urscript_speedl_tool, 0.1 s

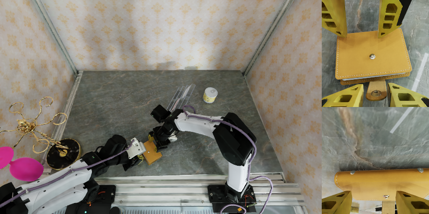R -24 798 311, -46 87 -20, 45 3 -89, 43. L -82 783 257, 63 71 32, 47 -1 -88, 20. Camera 829, 2 83 56, 100 -2 0

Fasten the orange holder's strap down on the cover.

speedl(in_tool([0.000, 0.000, 0.000, 0.00, 0.00, 0.00]), a=5) # right
rq_move(133) # right
speedl(in_tool([0.020, -0.001, 0.011, 0.06, 0.06, -0.07]), a=5) # left
rq_move(203) # left
